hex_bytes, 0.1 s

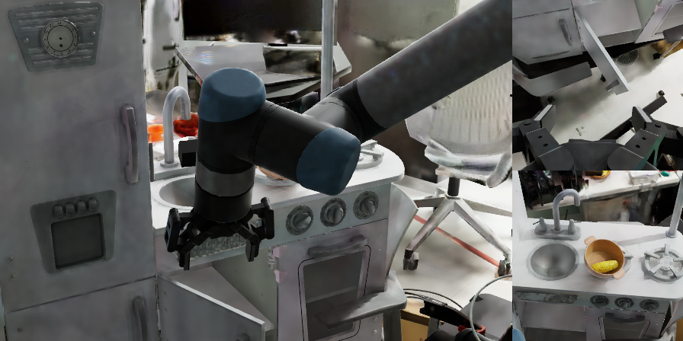R -55 514 989, -9 93 35, 96 -1 27, 85. Camera 835, 0 36 93, 100 0 0

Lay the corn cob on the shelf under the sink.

800800800800800800005
